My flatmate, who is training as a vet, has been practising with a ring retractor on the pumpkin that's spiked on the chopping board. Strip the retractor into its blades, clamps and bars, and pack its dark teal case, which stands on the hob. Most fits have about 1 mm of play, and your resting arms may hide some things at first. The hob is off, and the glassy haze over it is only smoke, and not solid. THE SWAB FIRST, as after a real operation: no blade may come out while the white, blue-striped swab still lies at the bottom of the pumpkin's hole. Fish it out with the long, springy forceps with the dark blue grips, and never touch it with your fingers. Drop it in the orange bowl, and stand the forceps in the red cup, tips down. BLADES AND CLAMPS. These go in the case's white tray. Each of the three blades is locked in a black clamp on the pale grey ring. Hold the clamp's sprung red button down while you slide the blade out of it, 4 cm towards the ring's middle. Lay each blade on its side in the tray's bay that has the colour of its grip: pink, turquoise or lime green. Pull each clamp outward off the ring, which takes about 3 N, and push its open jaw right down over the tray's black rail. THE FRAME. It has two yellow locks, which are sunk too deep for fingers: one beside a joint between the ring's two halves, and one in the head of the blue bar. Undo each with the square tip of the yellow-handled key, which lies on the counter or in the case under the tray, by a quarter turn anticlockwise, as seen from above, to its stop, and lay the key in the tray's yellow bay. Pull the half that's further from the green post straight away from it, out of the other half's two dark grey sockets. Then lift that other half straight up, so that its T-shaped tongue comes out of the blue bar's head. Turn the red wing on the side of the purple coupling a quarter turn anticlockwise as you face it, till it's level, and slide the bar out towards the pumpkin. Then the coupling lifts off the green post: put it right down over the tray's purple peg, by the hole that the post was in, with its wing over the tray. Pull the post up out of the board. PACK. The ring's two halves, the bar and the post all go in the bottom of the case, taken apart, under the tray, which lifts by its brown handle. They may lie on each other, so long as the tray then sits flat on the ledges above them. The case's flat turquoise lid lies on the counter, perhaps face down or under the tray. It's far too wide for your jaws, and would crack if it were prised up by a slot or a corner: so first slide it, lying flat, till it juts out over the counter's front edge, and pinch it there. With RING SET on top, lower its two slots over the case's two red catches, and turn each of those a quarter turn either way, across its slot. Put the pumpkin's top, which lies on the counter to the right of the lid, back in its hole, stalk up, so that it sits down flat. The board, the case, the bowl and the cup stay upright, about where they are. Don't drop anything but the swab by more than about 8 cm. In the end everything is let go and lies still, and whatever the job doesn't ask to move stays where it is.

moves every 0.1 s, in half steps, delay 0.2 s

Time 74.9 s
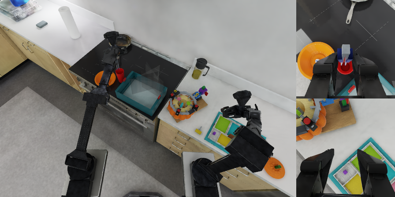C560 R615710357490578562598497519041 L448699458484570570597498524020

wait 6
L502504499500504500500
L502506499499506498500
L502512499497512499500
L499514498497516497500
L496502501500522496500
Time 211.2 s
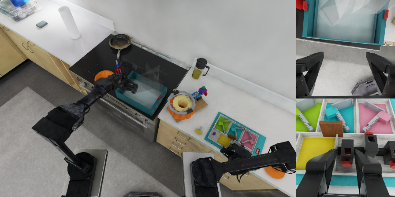C560 R644763315554549569580497440030 L477700386522588543590499456078

R459474509494526534504
R456490519492526535500
R457498521494528534506
R460500518495532532500
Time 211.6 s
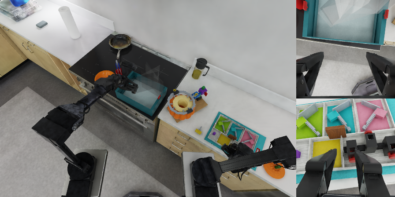C560 R640756314553558561571508430032 L477700386522588543590499456078

R461500515497536531505
R460500518496536529500
R461500517498538529505
R463500516501538525500
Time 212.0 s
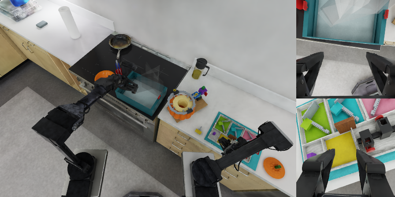C560 R634756318551570550553520418038 L477700386522588543590499456078

R464502514502540523505
R464502514504540522500
R464500514506540521505
R466500511506542521500
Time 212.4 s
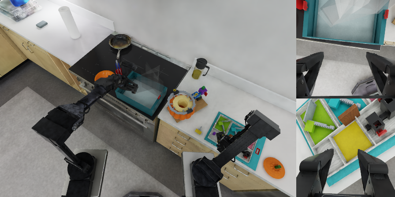C560 R629757322550576541532528409042 L477700386522588543590499456078

R470500511508542521500
R471500513509542518500
R474498516511542517500
R476498520513542517500
